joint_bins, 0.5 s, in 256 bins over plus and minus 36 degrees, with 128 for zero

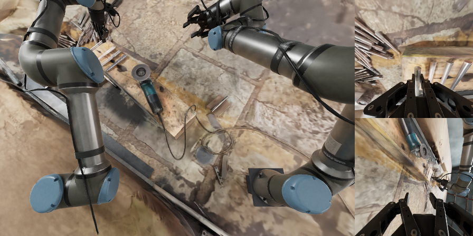R joints -65 -125 -82 -28 127 -133, 703 -57 342, 12 76 -64, 10 64 77, 60. L joints -83 -155 -27 -101 105 47, 821 453 182, -23 20 -95, -67 -74 0, 17. Camera 76 -5 873, 33 0 -94, 0 -100 0

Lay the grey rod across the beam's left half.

128 128 128 128 128 128 176 128 128 123 133 128 128 1
